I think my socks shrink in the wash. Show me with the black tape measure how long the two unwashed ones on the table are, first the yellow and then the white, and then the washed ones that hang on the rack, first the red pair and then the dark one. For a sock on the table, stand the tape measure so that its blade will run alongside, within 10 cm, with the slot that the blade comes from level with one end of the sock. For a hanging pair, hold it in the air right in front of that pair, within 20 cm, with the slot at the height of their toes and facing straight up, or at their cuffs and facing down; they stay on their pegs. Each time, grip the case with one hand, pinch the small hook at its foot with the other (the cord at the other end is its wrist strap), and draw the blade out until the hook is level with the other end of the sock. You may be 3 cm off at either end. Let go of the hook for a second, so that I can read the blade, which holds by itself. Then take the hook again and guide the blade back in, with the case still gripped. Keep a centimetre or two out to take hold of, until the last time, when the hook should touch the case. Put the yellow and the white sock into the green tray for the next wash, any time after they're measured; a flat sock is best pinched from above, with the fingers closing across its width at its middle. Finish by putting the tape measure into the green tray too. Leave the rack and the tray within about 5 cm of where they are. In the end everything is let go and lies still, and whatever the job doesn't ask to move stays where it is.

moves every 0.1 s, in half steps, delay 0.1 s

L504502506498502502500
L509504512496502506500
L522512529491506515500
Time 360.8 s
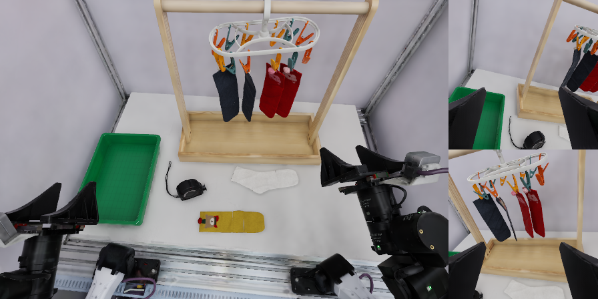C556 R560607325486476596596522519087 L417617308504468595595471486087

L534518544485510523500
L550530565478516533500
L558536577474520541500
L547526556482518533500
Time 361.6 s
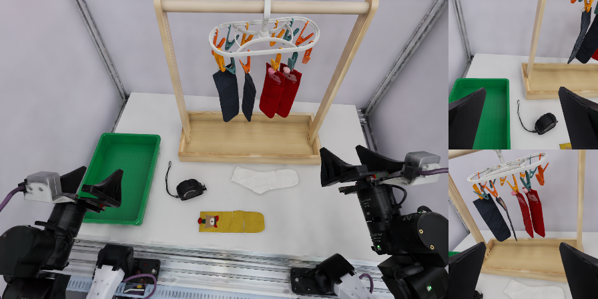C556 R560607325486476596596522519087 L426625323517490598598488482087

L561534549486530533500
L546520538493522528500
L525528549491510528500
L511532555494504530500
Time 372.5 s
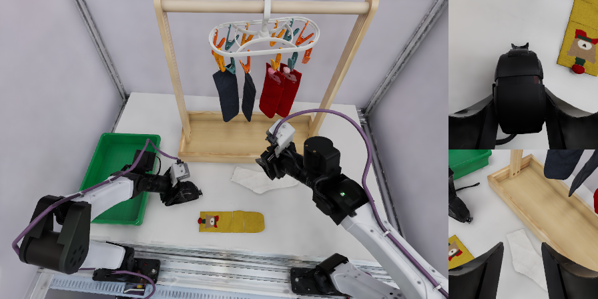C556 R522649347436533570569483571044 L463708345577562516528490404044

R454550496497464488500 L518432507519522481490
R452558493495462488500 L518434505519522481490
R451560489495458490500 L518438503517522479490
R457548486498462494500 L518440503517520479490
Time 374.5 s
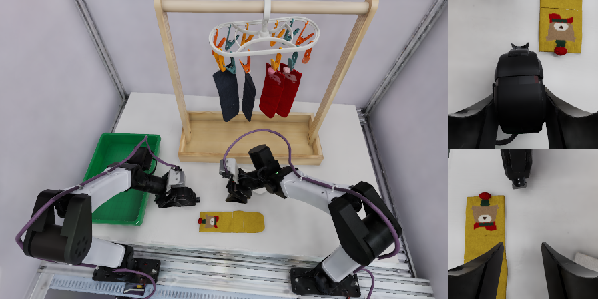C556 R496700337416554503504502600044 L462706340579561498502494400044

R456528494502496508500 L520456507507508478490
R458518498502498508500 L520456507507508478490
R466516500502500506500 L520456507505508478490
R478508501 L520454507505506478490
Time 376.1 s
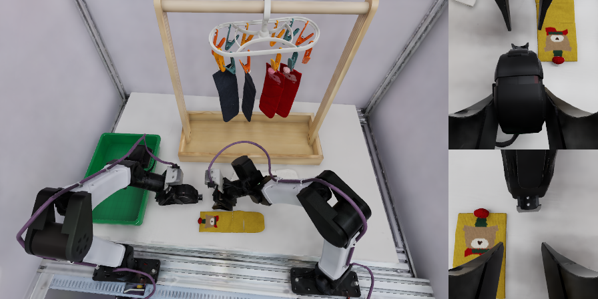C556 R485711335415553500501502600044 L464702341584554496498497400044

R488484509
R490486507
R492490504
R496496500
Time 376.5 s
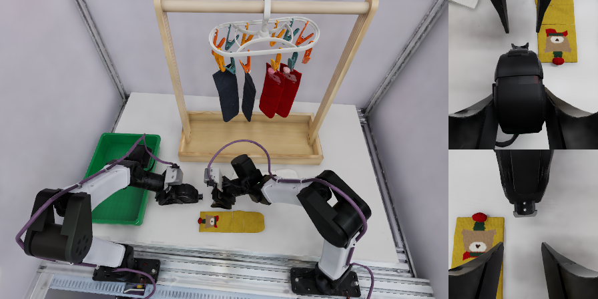C556 R484709336414552501501501600044 L464701341584553497498497400044

hold
hold
hold
R498498502500500500510 L500504502
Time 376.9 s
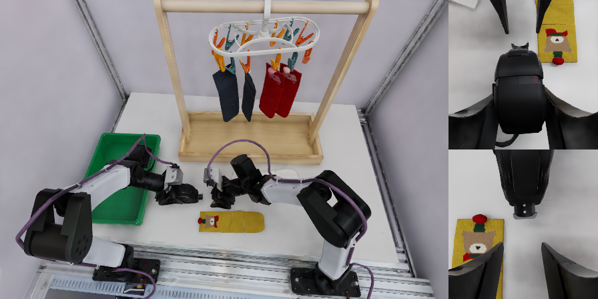C556 R484709336414551501502501600044 L464701341584553497498497400044

R494500506500502502510 L500506506502500500490
R488506507502502502507 L500512508
R484514507 L501518510504500500490
R478524505 L500530508
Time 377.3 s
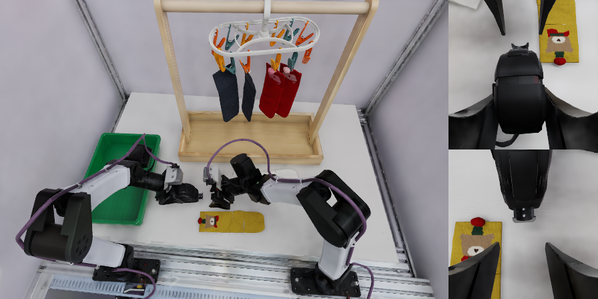C556 R483709337414550502502500600053 L464701342585553498498499400044

R474526507 L500540504
R470526510 L498550500
R472526509500500500500 L498554494
R480518509 L498544494
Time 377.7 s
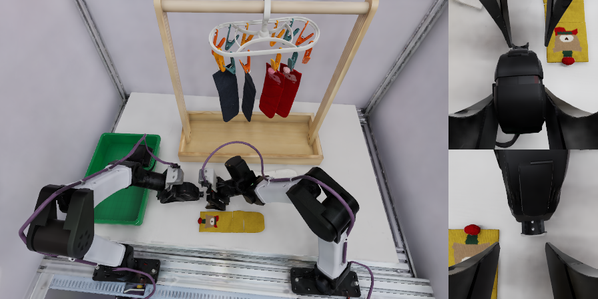C556 R479713337414551501501500600053 L465704344585553499498501400044

R486516507 L496542494
R490512505 L496540494
R488512503 L495542490494500500490
R492512502 L495536488492500500490
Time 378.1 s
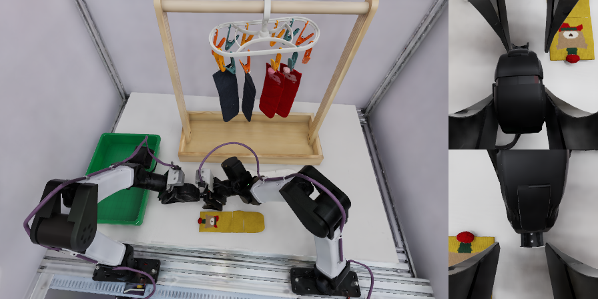C556 R476715338414551501501500600053 L465707344585553499498502400044

R494510502 L495534486492500500490
R496510502498502498500 L497534486492500500490
R498508502 L497534486492500500490
R498508502 L495534484490498501490
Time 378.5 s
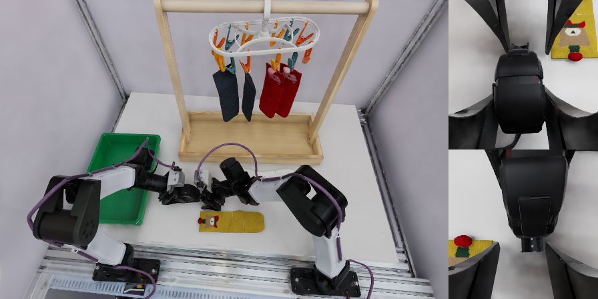C556 R475716338414551501501501600053 L465709345585553499498501400044

R502508500 L495532482490498503490
R502508500 L495528482490498503490
R502508498 L495526482490500501490
R502508500 L495524482490500503490
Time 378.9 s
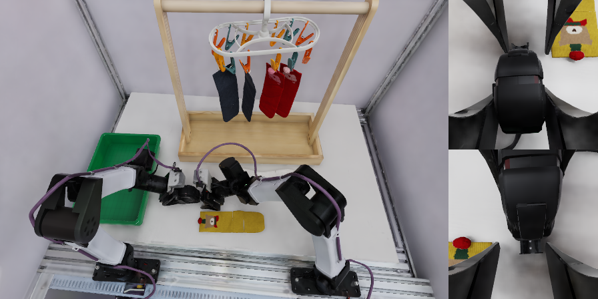C556 R475716338414551501501501600053 L465711345585553499498501400044

R502506500 L495524482490498503490
R502504500 L495522484490498503490
L495520484490498503490
L495520484492498502490
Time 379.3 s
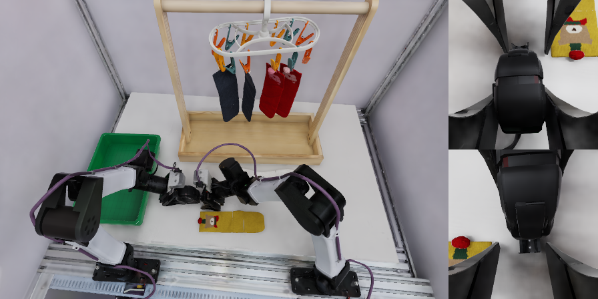C556 R475717338414551501502501600053 L465712344585553498498500400044

L497514488492498500490
L498508494
L498504500
L498504498
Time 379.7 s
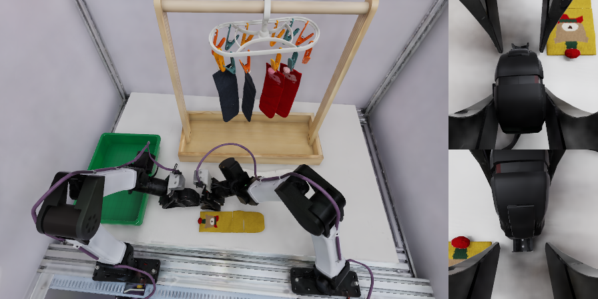C556 R475717338414551501502501600053 L464713343585552497498498400044

L498504498
L498504498
L498504498
L498504498
L498504498
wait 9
R500500500502498500460
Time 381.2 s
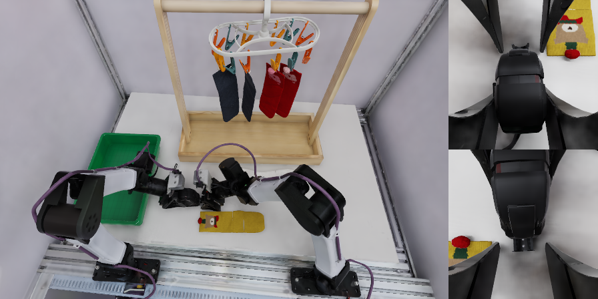C556 R475717338414551501502501600053 L464713343585552497498497400044

R500500500502498500460
R500500500502498500460
R500498498500498500479
R500498498500498500479
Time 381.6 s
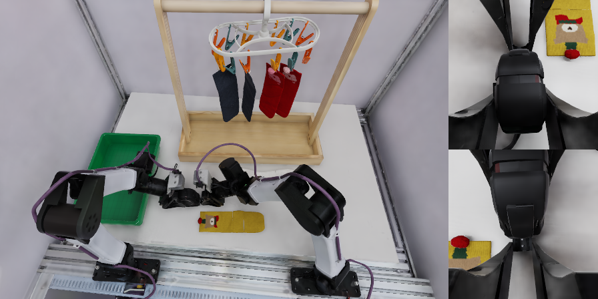C556 R475717338414552501502501600021 L464713343585552497498497400044

R500498498500498500479
R506498496500496502490
R512498493502494502490
R532498490502492502490
R551498485502492502490
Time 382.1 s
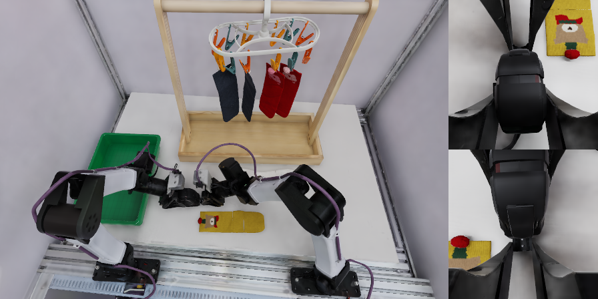C556 R475717338414552501501501600021 L464713343585552497498497400044

R579500484500492502490
R599500483498492500490
R603500481498492500490
R605500476498492500490
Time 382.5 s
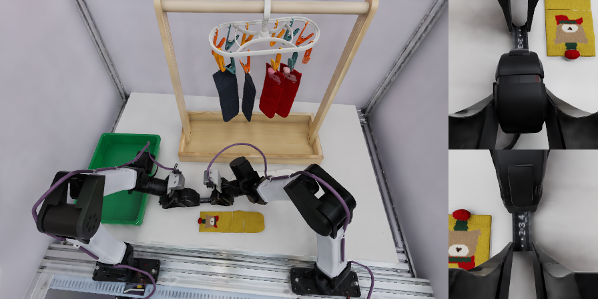C556 R485717339414551500500500600021 L464713343585552497498497400044

R605502472496492500490
R605502470496492500490
R600502469494492500490
R600502465494490500490
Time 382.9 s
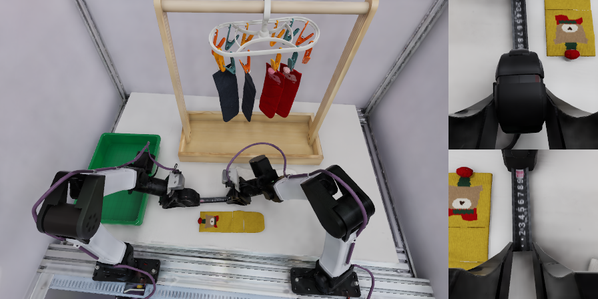C556 R500717339414552501501499600021 L464713343585552497498497400044

R598502463494490500490
R594502461494492500490
R568502460494492502490
R558502461494492502490
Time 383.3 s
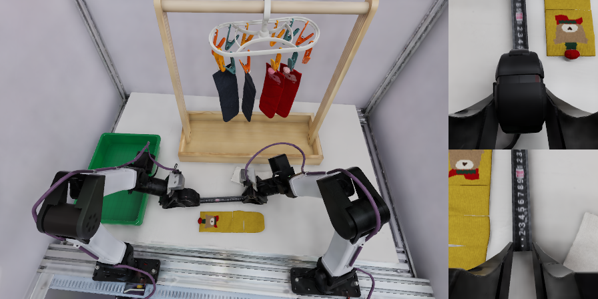C556 R514717340415552501500499600021 L464713343585552497498497400044

R548500463494494502490
R548500465494494502490
R536500466492494502490
R530498468494496504490
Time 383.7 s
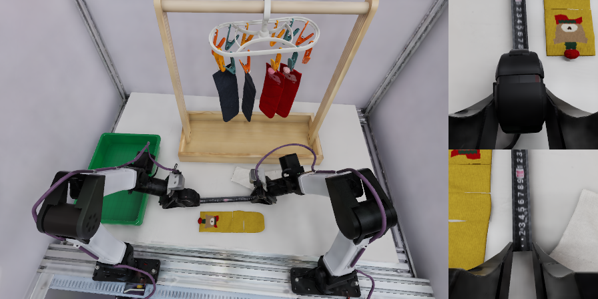C556 R521717340415552501501499600021 L464713343585552497498497400044

R525496473494496504490
R523496475494496504490
R523494477494498504490
R519494479494498504490
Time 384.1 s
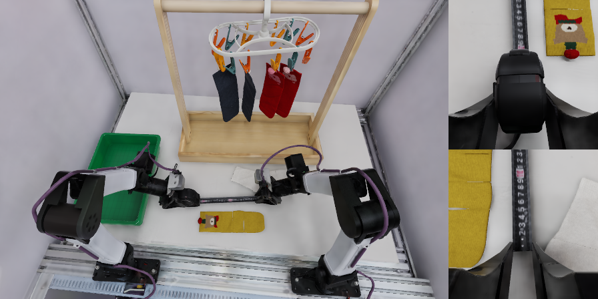C556 R525717340414552502501499600021 L465713342585552497498497400044

R519494483494498504490
R519492485494500504490
R513492485494500504490
R507492486494500504490
